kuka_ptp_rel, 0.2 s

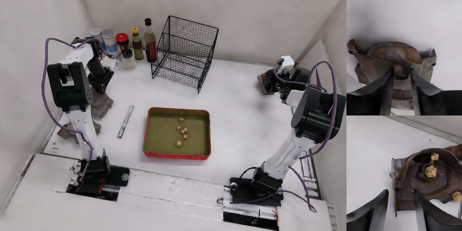R joints -20 109 60 23 -30 -21, 490 -400 87, 88 21 -43, 28 -95 10, 40. L joints 12 119 99 -65 3 35, 379 398 68, 8 -4 -100, -38 -93 1, 24. Camera -171 22 826, 50 3 -86, 8 -100 2

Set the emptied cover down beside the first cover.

R: PTP_REL {A1 0.07, A2 0.01, A3 0.05, A4 -0.02, A5 0.06, A6 0.04}
R: GRIP(40.0)
L: PTP_REL {A1 0.07, A2 -0.16, A3 -0.16, A4 0.07, A5 0.01, A6 0.09}
L: GRIP(0.0)
